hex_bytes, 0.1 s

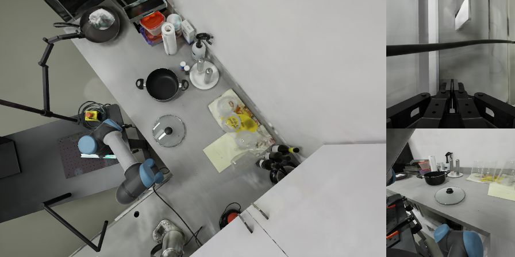R -266 1704 -288, 16 79 -60, -50 59 64, 1. Camera 1473, 1 100 10, 100 -1 0

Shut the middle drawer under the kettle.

800800800800800800FF6
